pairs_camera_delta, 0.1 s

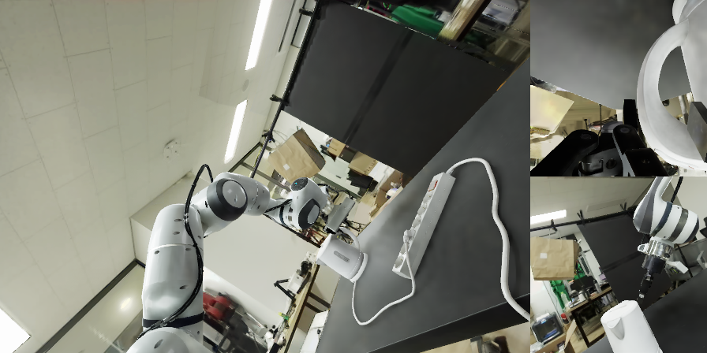R 335 216 1131, 63 55 55, -59 80 -12, 40. Camera 345, -86 -48 17

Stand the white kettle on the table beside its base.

position x=-2 y=+4 z=+6 rotation rx=-0.7 ry=-0.7 rz=-0.1 grip=+1
